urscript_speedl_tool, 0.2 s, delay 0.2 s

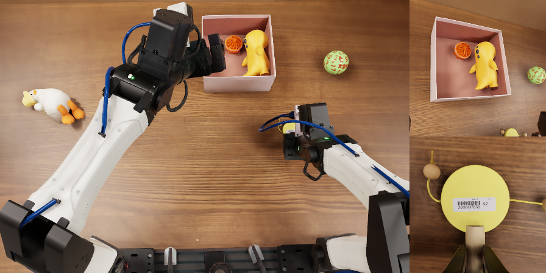R 243 872 257, -1 94 34, 100 0 4, 14. L -7 614 381, 38 64 67, 89 -44 -8, 95. Camera 893, 0 95 30, 100 0 0

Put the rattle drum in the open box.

speedl(in_tool([0.063, -0.010, -0.121, 0.01, 0.00, -0.03]), a=5) # right
rq_move(255) # right
speedl(in_tool([-0.006, -0.131, -0.017, 0.38, 0.01, -0.25]), a=5) # left
rq_move(1) # left
